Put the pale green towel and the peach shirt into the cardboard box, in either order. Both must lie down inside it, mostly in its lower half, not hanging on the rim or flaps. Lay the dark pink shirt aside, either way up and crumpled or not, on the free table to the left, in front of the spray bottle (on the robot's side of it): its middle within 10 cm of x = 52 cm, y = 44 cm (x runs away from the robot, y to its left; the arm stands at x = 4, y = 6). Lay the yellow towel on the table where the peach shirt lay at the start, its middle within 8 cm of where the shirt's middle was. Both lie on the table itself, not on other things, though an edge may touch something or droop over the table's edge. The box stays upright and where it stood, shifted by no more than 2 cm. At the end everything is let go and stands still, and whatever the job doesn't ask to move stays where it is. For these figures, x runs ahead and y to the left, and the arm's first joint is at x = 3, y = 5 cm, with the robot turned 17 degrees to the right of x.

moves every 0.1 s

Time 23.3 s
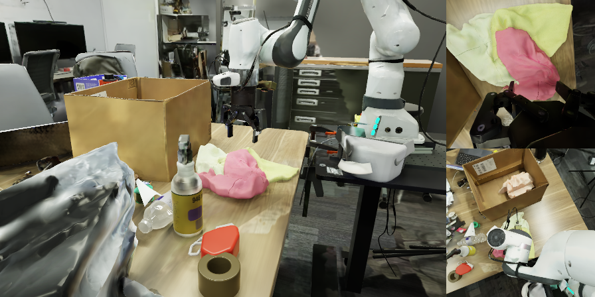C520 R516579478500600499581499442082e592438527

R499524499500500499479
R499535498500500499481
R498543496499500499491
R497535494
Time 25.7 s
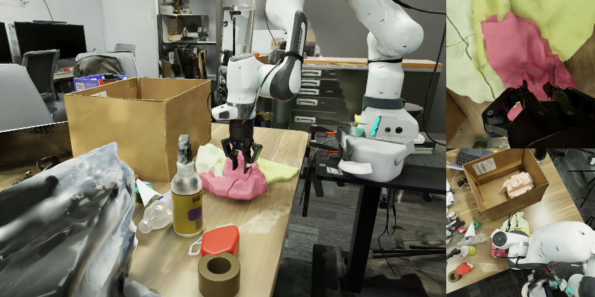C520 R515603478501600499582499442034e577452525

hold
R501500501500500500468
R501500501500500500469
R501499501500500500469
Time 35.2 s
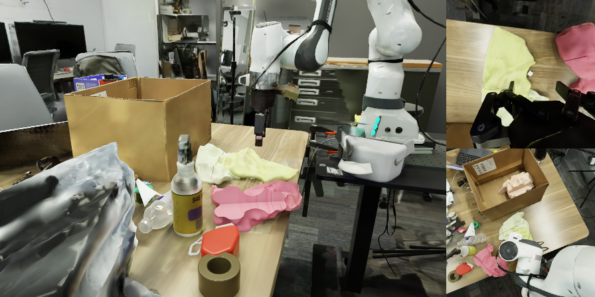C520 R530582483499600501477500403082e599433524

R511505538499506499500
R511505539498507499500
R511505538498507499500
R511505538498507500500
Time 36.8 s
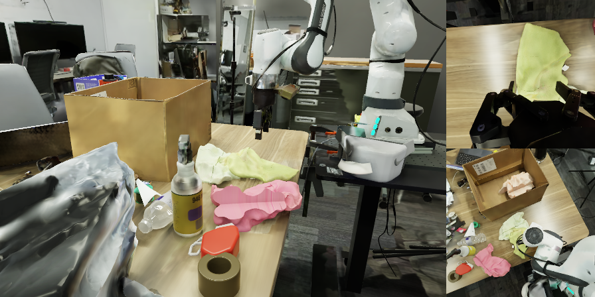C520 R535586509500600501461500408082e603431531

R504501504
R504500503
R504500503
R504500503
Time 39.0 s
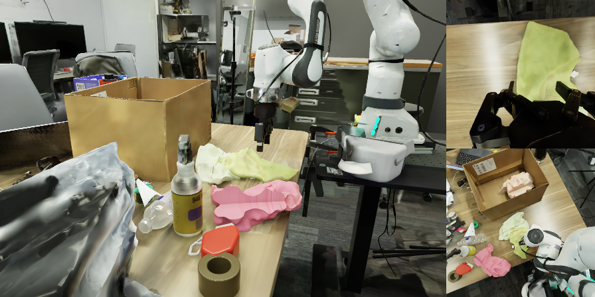C520 R537598509500600498462498408082e593438532

R493525499
R494523499
R494521499
R494520500
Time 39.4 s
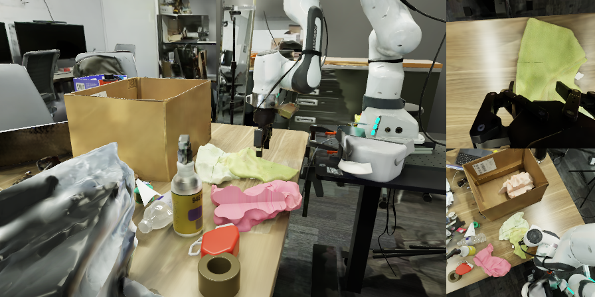C520 R536602509500600498461498408082e589441531

R495519500
R495519500
R495519500
R495518500
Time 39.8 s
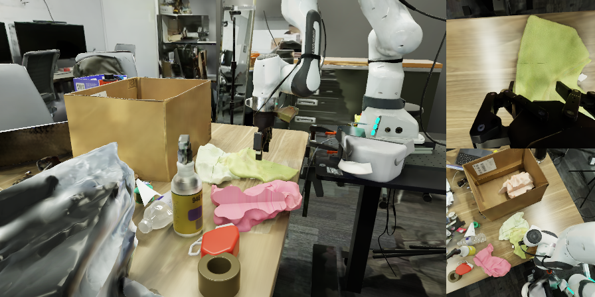C520 R536605508500600498461498408082e587443531

R496515500502500501460
R496512500502500501460
R496510500502500501460
R496509501502500500460
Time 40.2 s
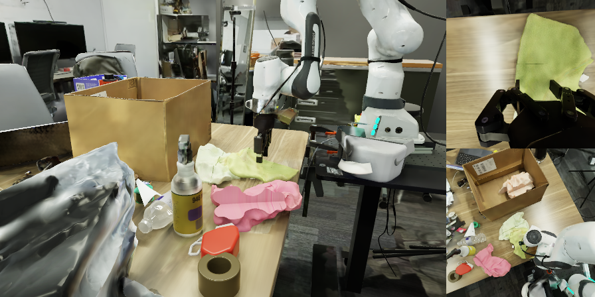C520 R536606508500600498461498408057e585444530

R496509501502500500460
R497508501501500500460
R498506500501500500460
R499505500500500500465
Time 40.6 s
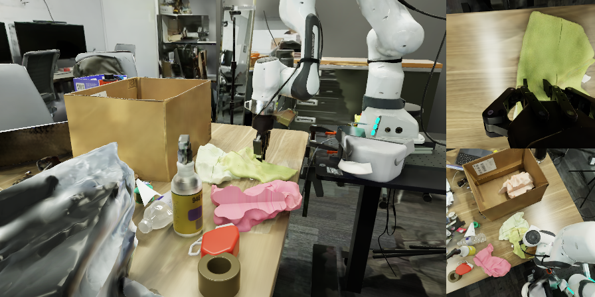C520 R535607509499600499461499408033e585444529

R501505500500500499468
R501505500500500499468
R501505500500500499468
R501505500
R501505500
R501505500
R501505500
R501505500
R501505500
R501505500
R501505500
R501505500
R501505500
R501505500
R501505500
R501505500
R501505500
R501505500
R501505500
R501505500
R501491500
R501476500
R501453500
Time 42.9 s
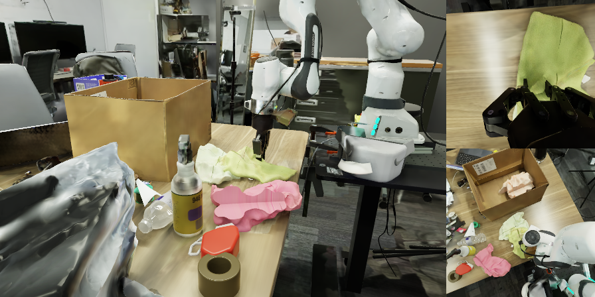C520 R534606508499600499461499408032e586443529

R502432502
R503418515500498499490
R509433519
R514434530502496499490
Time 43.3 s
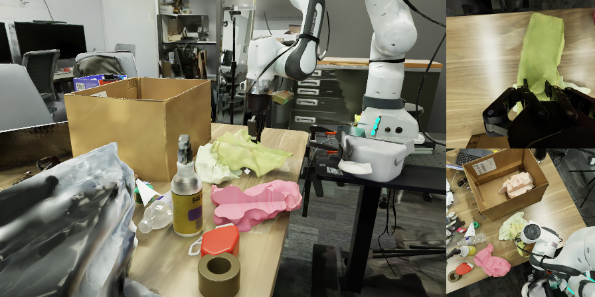C520 R530588508498600498461497408032e598434533

R516442543502494498490
R514443554502492497490
R512449557502491498490
R513456554502492498490
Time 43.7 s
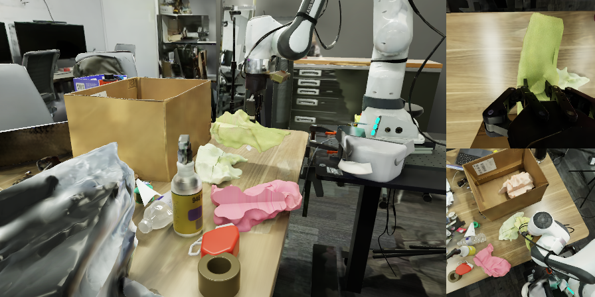C520 R529575520499600498465498406032e610428533

R515470534501494498490
R517482517500495498490
R517490505500497498490
R517494501500497498490
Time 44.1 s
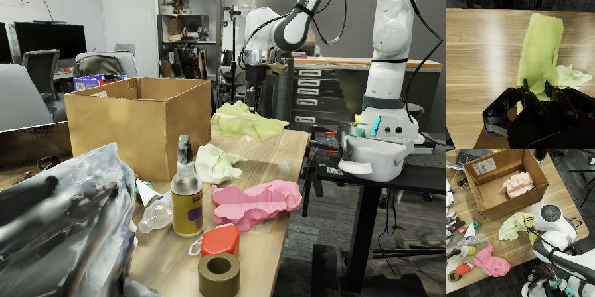C520 R529569528499600499469499405032e616425531

R516495501500498498490
R514495502
R512494503
R508495503
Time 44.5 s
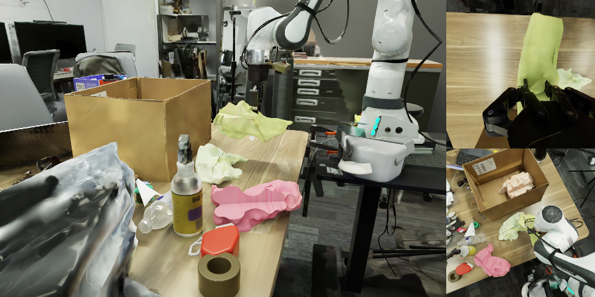C520 R532569528500600499470499405032e618425530

R505496502
R502499500
hold
R498502499
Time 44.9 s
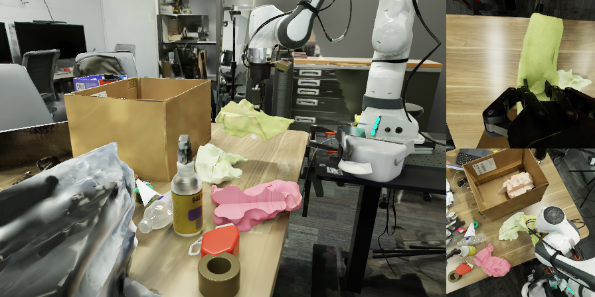C520 R533568529500600500471500404032e620424529

R498502499
R497502499
R497502499
R497502499
R497502499
R497502499
R497501500
R497501500
R497500500
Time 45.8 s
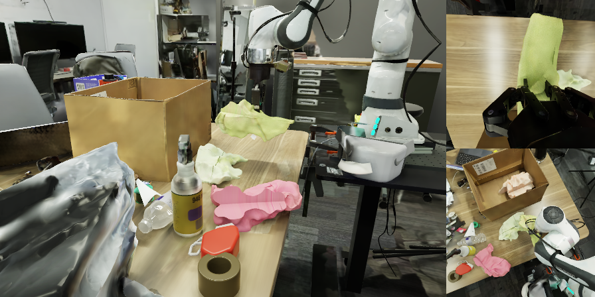C520 R533568528500600499471500404032e620424529

hold
hold
R497503506499500500490e495502504
R489512520497498501490e484506515
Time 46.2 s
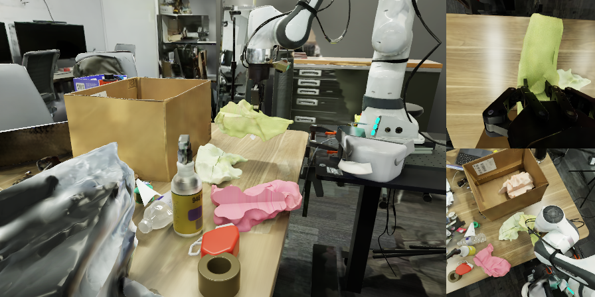C520 R532568529500600499471499404032e618425531

R481527543495496502490e467514530
R476548570494494503490e450525545
R480569595495493502490e437538556
R492586610499491501490e430549559
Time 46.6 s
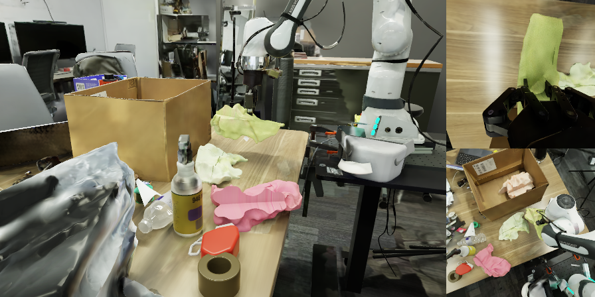C520 R528579551498600495474494404032e609430540

R496569578500493500490e446541543
R505568575503492499490e451543536
R509558566505491499490e460539526
R513547556506491498490e469532518
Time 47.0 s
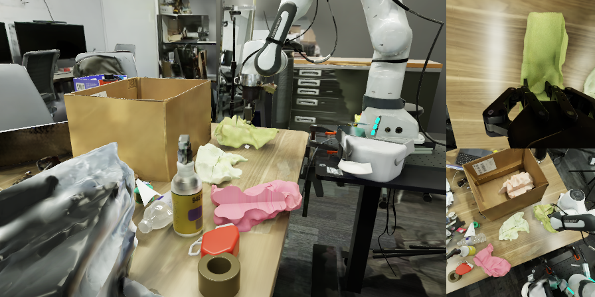C520 R529595574498600496478496402031e597440552

R513538533504493498490e475525512
R503524513503495499490
R494508501502496500490
R493500498502496500490
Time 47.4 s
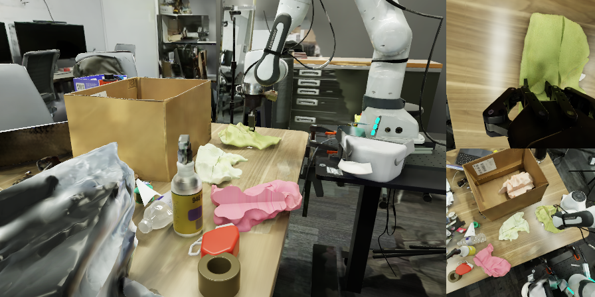C520 R533604583500600498482498402031e592446556

R496500498502497500490
R498500499501497500490
hold
hold
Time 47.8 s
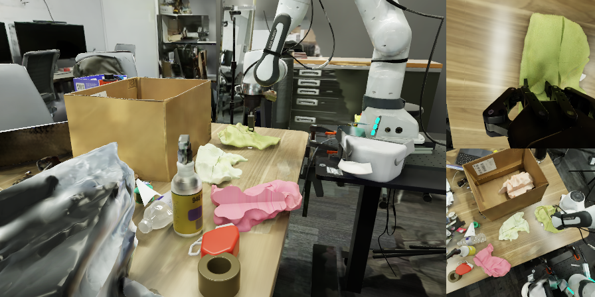C520 R533604582500600499484499401031e591446555

hold
hold
R500499501501500500540
R500499501501500500540
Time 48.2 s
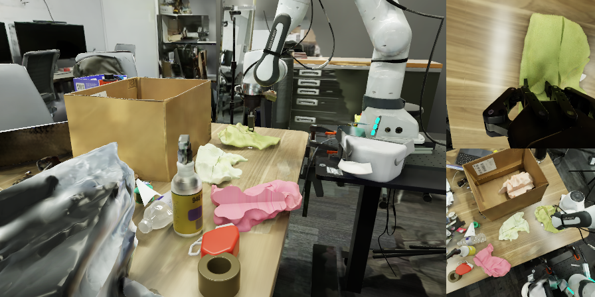C520 R533604582500600499485499401035e591446555

R500497500500500500540
R500496500500500500540
R500483500500501500535
R500469499500501500527
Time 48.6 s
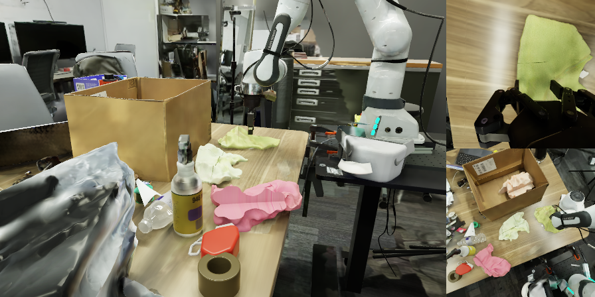C520 R532603583500600500485500401068e592445554

R497451491500501500518
R496436482500501500510
R492443468
R490457456499502501500
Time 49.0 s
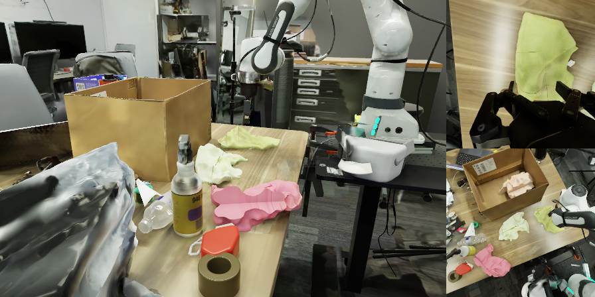C520 R527590580498600501486501401082e597439549

R490472450
R490486448499502500500
R489492450499503500500
R488494452
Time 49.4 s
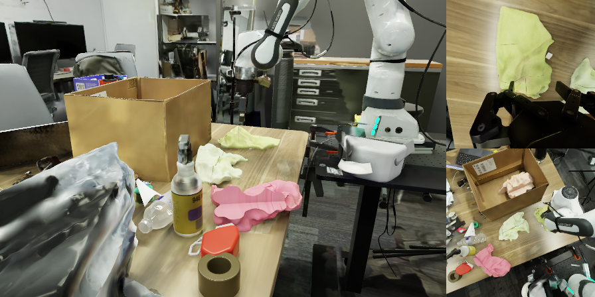C520 R521586566496600501486500401082e598436543

R486494454499503501500
R484494455
R481494457500502502500
R479495457500502502500
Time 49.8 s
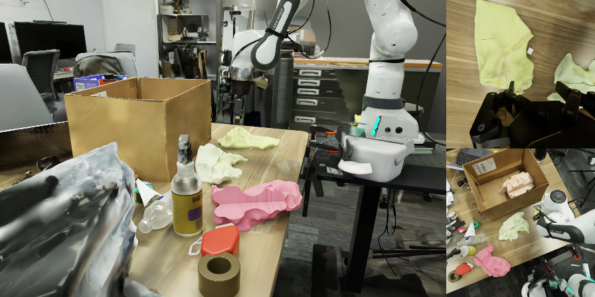C520 R516585553495600500486500401082e596436539

R478496456501502502500
R477498457501502502500
R476499457500503502500
R476500458500503502500
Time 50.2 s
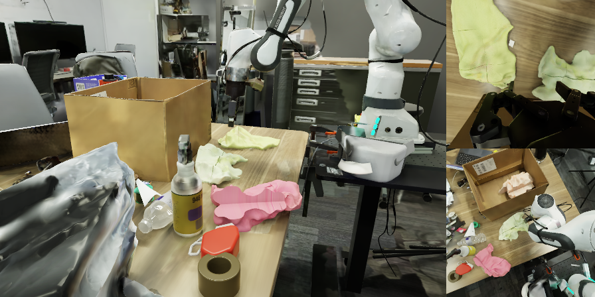C520 R510584541493600501486500401082e595437534

R476500459500503502500
R475501459501502502500
R475501459501502502500
R475501459501503502500
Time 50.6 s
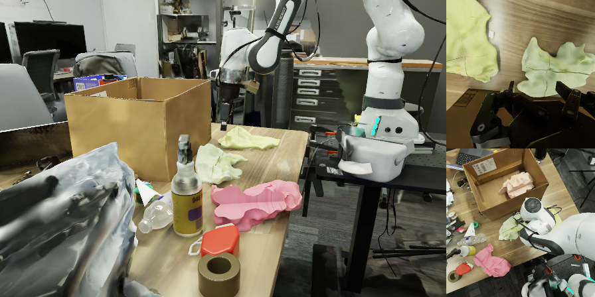C520 R503584528490600501486500401082e592438529

R475501461501503501500
R477501465501503501500
R480501470
R484501476
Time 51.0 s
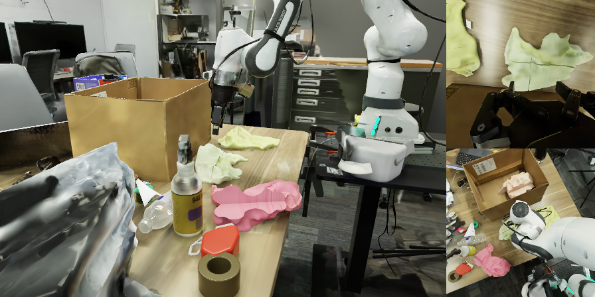C520 R495583514487599501485499401082e588441524

R489501485
R491500489501502499500
R493500492
R495499492
